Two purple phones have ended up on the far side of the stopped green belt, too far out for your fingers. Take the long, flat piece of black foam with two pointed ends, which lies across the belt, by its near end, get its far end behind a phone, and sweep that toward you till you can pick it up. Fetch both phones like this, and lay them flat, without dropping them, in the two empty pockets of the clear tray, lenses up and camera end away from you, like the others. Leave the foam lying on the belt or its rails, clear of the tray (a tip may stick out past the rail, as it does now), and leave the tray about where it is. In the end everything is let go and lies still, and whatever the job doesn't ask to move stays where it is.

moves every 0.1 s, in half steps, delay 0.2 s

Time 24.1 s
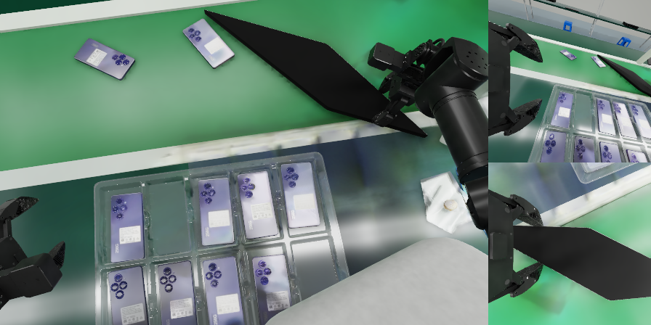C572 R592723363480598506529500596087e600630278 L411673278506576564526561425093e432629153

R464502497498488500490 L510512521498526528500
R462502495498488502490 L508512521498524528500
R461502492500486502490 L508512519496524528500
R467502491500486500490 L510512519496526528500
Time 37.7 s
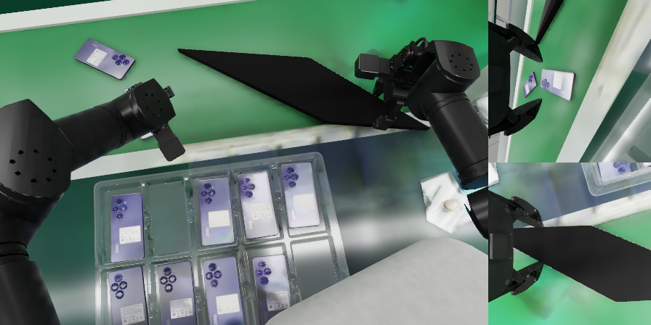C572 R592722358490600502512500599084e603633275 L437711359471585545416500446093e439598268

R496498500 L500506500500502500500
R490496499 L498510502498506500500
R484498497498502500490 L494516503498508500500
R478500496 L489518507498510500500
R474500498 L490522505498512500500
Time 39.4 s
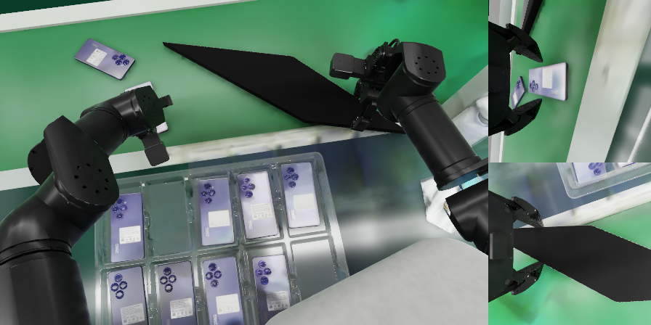C572 R576721357491600502518500598084e596635275 L434724362481586547408500461088e447611268

R476500498500502500490 L500502500500500500460
R474500498 L500502498500500500460
R474500500 L500504496500500500460
R474500500 L498502496
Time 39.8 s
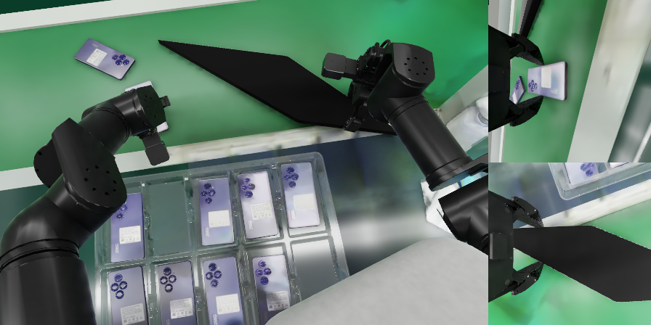C572 R572722357490600502519500598084e593635275 L434725363480586547408500461080e448612268

R476498500500502500490 L498502496
R476500498 L500498496e490502495
R476500498e495492508 L500492496e484498495
R476500498e495492508 L502482498
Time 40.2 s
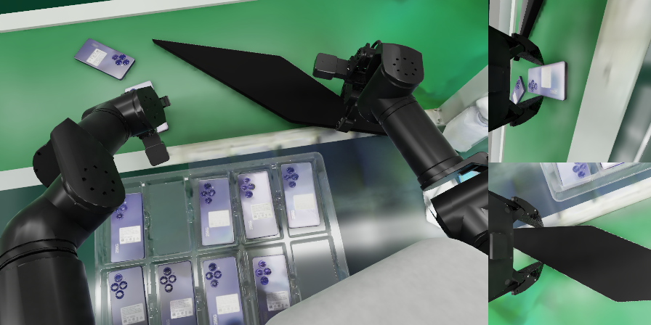C572 R567722357490599502520500598084e590635276 L434725362480586547408500461080e447611268

R482496502 L502474500
R476498500 L500468502
R476500498 L500468500
R476500498 L500470496
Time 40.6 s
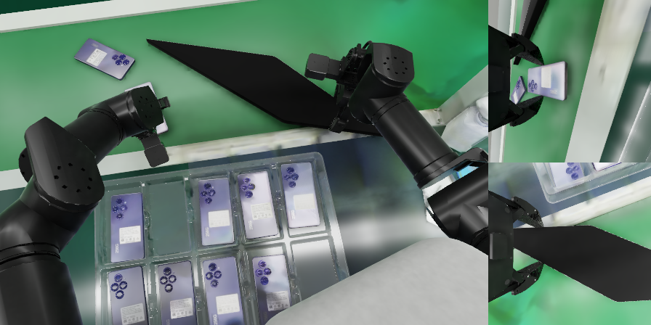C572 R562722356490599502520500598084e589635276 L435722361481587546408500461080e442608267

R478500500500502500490 L502472496
R484500501 L502480498
R488500499 L502484500
R486500499e499490508 L500484500
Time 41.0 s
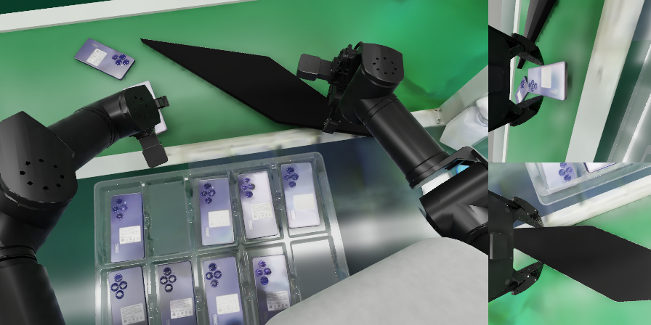C572 R558722356490599502521500598084e586634277 L435718359481587546408500461080e438603266

R484500499e499488510 L498484502
R492496503 L498486502
R494498501 L498488504
R494500499 L498490504
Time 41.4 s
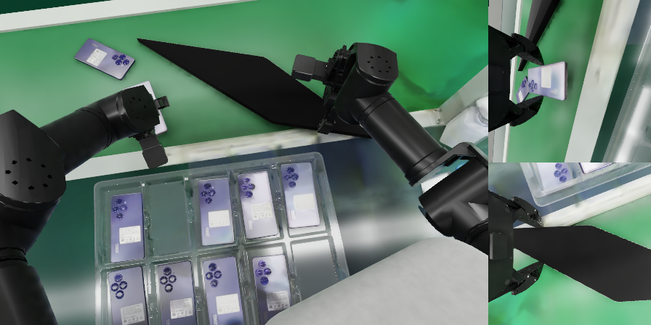C572 R556722356490599502521500598084e585633278 L436716358481587546408500461080e436601266

R494500499 L498488504
R494500499 L498488504
R492498499 L498488504
R492500499 L498488502
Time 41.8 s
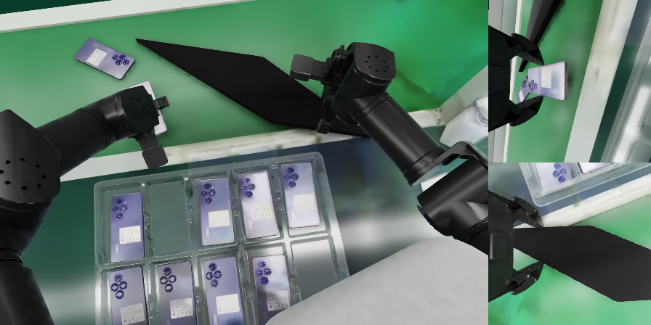C572 R554722356490599502521500598084e585633278 L436716357481587546408500461080e435600265

R492500501 L498488502
R492500501e499490508 L500486502
R492498499e501490508 L500486502
R498496502 L498486502
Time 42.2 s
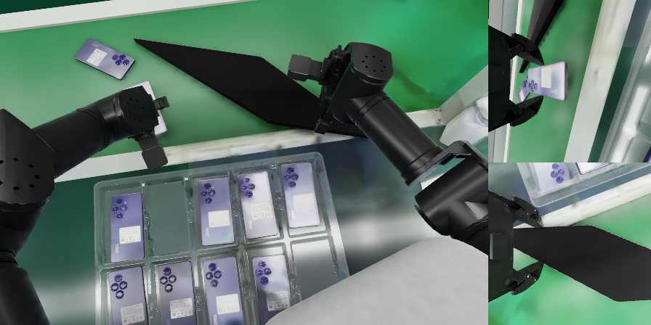C572 R553722355490599502521500598084e584633278 L436715357481587546408500461080e434599265

R494498501 L498488502
R492500499 L498488502
R490500499 L500488502
R492500499 L498486502
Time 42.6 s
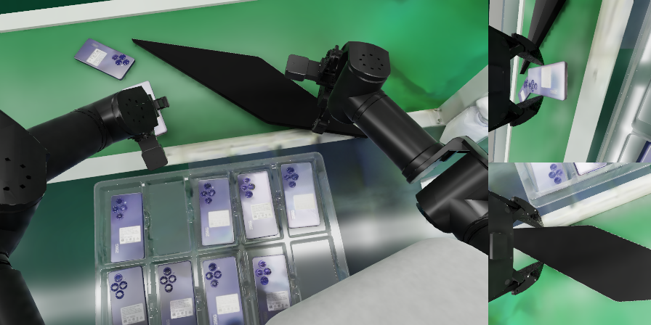C572 R552722355490599502521500598084e584632279 L437713356481587546408500461080e433598264

R490500499 L498486502
R492500499 L498486502
R492498499e499488508 L498486502
R492498499e499488510 L498488502
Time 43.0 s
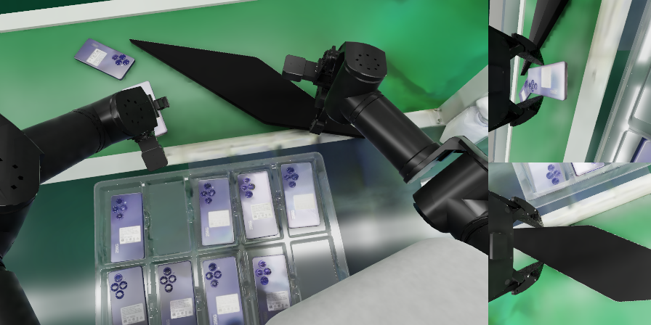C572 R550722355490599502521500598084e583631279 L437712355481587546408500461080e432597264

R498496504 L498488502
R494498501 L498490502
R494500499 L496492504
L495492506
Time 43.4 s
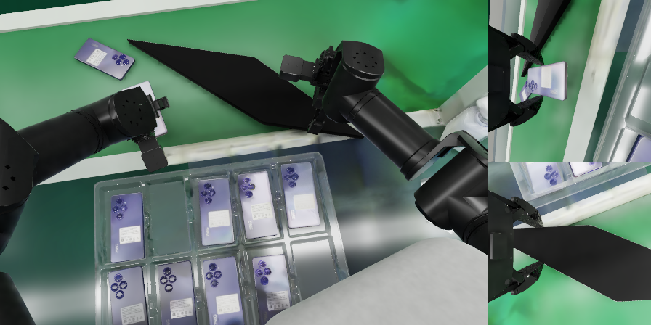C572 R549722355490599502521500598084e583630280 L437711354481587546408501461080e431596264

L497494506
L497494506
L497494506
L498494504
L498496502
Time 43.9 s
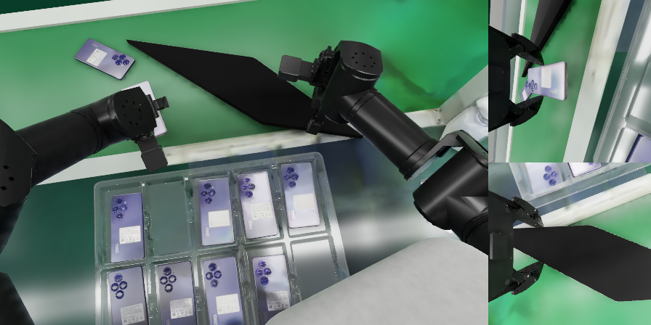C572 R548722355490599502521500598084e582630280 L437711355481587546408501461080e431596264

hold
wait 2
L502500498e502498502
L509498491498504502490e500492500
L522498478496508502490e496482500
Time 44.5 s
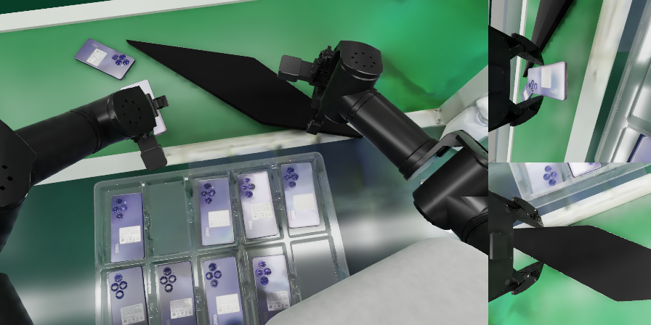C572 R548722355490599502521500598084e582630280 L436710355480586547408500460080e431594263

L529496464496512500490e492472497
L531496451494514501490e488464495
L532496435492514501490e487460493
L535496421492514501490e485454491
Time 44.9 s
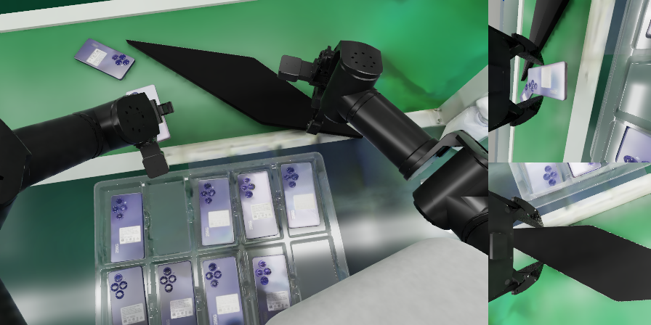C572 R548722355490599502521500598084e582630280 L442709348483588545405498468080e429590263

L531496404490514499490e483452486
L530496390488514499490e483450484
L526494384486512499490e483450482
L525492376486510497490e484452480
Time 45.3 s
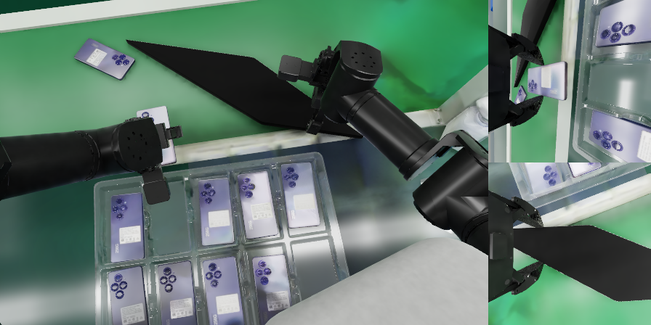C572 R548722355490599502521500598084e582630280 L449708330488590541403497478080e426581260

L521490375486506497490e484454478
L523488376484506495490e486458477
L522484386486504495490e488460479
L519484399488502495490e490466479
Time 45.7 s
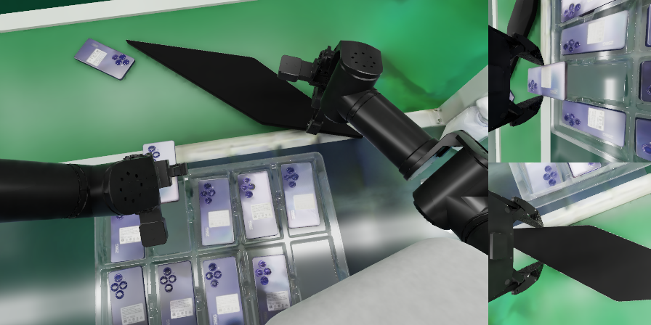C572 R548722355490599502521500598084e582630280 L454706305492594532401497484079e423571256

L516486413490502495490e491474483
L512488437494500497490e493480485
L507492463496500498490e497490492
L504496482e498494496
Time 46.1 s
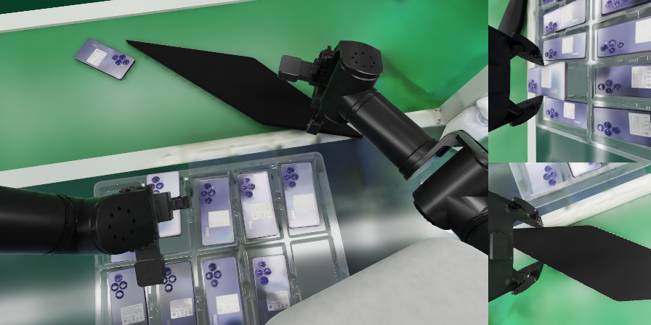C572 R548722355490599502521500598084e582630280 L458703288495596527401499485079e421566253

L500500496
hold
hold
hold
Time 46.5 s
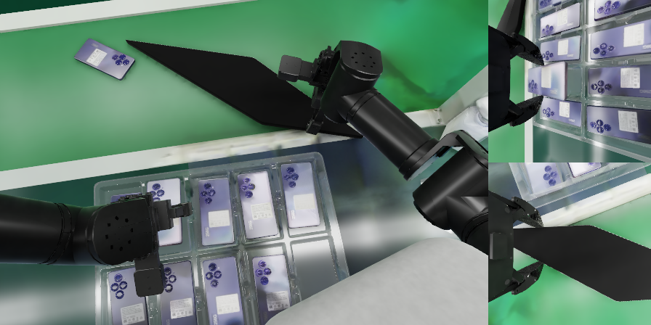C572 R548722355490599502521500598084e582630280 L458703286496597526401500485079e421565252

R496500500500502498490 L500506498
R490500497 L500512498
R484500495 L500520500
R481500492500500498490 L500524502
R473500490 L500528500
R471500489500500498490 L500530500
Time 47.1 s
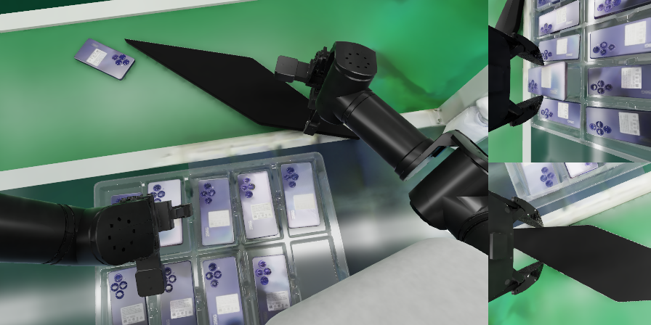C572 R546722354492600502522500598084e580630280 L458706286496597526401500485079e422568254

R475500492 L500530500
R473500492500502498490e484490505 L500530500
R475500492e485488507 L500532500498498500490
R484496497 L500524498
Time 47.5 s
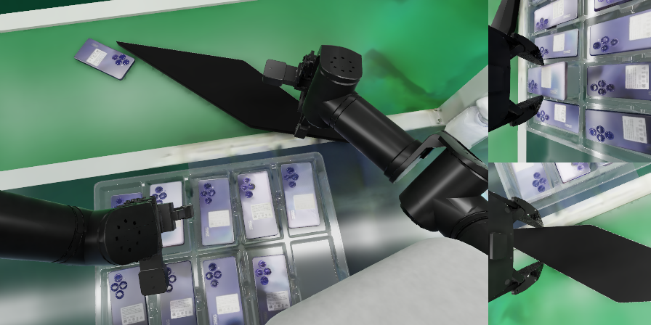C572 R539722351492600502523500597084e576630280 L458712286496596526401500485079e422572256

R482498494 L502518500
R481498492 L502520500
R475498490 L502522498
R473500492500500500490 L500524496
